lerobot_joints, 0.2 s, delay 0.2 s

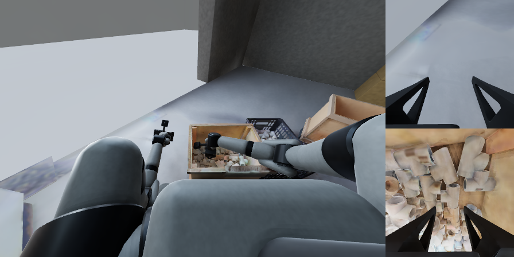R joints -29 19 -64 -86 -27 59 -56, 449 -53 76, -1 -1 -100, 99 -12 0, 59. L joints 6 14 0 -98 -1 39 -1, 593 272 122, 75 11 -65, -3 -98 -20, 89. Torso joints 15. Base. Camera 63 60 740, 69 0 -72, 0 -100 0
{"right_j1.pos": -28.7, "right_j2.pos": 19.3, "right_j3.pos": -64.4, "right_j4.pos": -85.6, "right_j5.pos": -27.3, "right_j6.pos": 59.4, "right_j7.pos": -56.1, "right_grip.pos": 65, "left_j1.pos": 5.9, "left_j2.pos": 14.1, "left_j3.pos": -0.4, "left_j4.pos": -97.7, "left_j5.pos": -0.5, "left_j6.pos": 39.1, "left_j7.pos": -0.5, "left_grip.pos": 99, "t1.pos": 15.4, "forward.pos": 0.0, "left.pos": 0.0, "turn_left.pos": 0.0}

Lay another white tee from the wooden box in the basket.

{"right_j1.pos": -27.7, "right_j2.pos": 16.7, "right_j3.pos": -63.1, "right_j4.pos": -80.6, "right_j5.pos": -28.5, "right_j6.pos": 56.6, "right_j7.pos": -55.1, "right_grip.pos": 67, "left_j1.pos": 5.9, "left_j2.pos": 14.1, "left_j3.pos": -0.4, "left_j4.pos": -97.7, "left_j5.pos": -0.5, "left_j6.pos": 39.1, "left_j7.pos": -0.5, "left_grip.pos": 99, "t1.pos": 15.4, "forward.pos": 0.0, "left.pos": 0.0, "turn_left.pos": 0.0}
